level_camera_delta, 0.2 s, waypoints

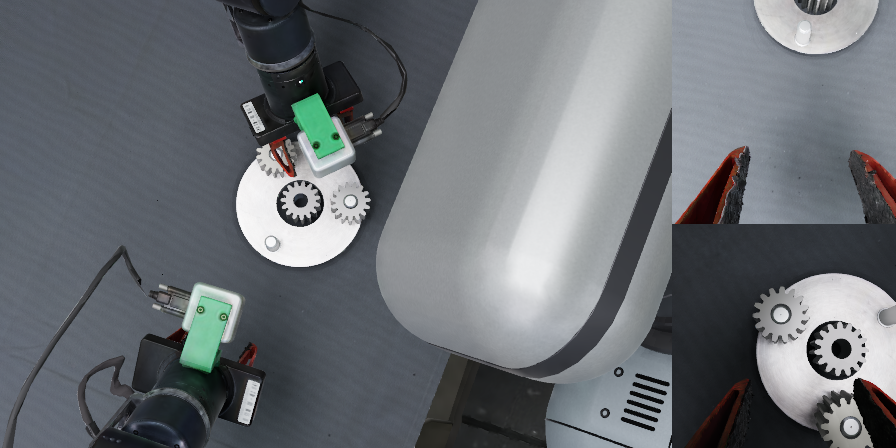R -17 890 223, 21 87 -44, -91 1 -42, 51. L -110 850 31, 14 88 45, 96 0 -30, 51. Camera 960, 0 99 17, 100 0 0

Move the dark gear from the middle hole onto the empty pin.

R495503489501489501499 L500500500500500500501
